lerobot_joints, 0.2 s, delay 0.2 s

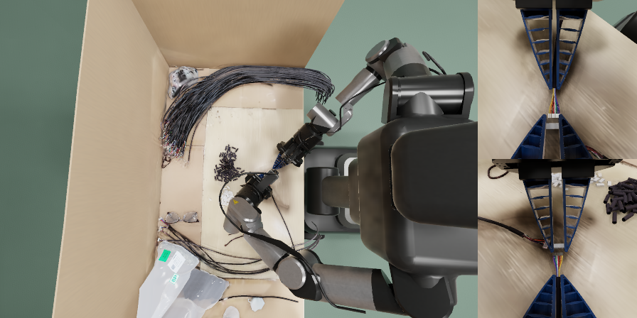R joints 13 -47 43 -109 160 -6 86, 239 -87 25, 55 60 -58, 74 -67 0, 4. L joints -61 16 -72 -42 -66 -70 22, 275 -49 29, -47 -53 -71, -74 67 -1, 12. Camera 405 -11 1096, -1 -10 -100, -100 -2 1
{"right_j1.pos": 12.5, "right_j2.pos": -46.6, "right_j3.pos": 42.9, "right_j4.pos": -108.8, "right_j5.pos": 160.4, "right_j6.pos": -6.5, "right_j7.pos": 86.1, "right_grip.pos": 4, "left_j1.pos": -61.2, "left_j2.pos": 15.9, "left_j3.pos": -72.1, "left_j4.pos": -42.2, "left_j5.pos": -65.7, "left_j6.pos": -69.6, "left_j7.pos": 22.4, "left_grip.pos": 12}

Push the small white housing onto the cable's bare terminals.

{"right_j1.pos": 12.5, "right_j2.pos": -46.6, "right_j3.pos": 42.9, "right_j4.pos": -108.8, "right_j5.pos": 160.4, "right_j6.pos": -6.5, "right_j7.pos": 86.1, "right_grip.pos": 0, "left_j1.pos": -60.8, "left_j2.pos": 16.1, "left_j3.pos": -72.2, "left_j4.pos": -42.9, "left_j5.pos": -65.9, "left_j6.pos": -69.1, "left_j7.pos": 22.0, "left_grip.pos": 0}
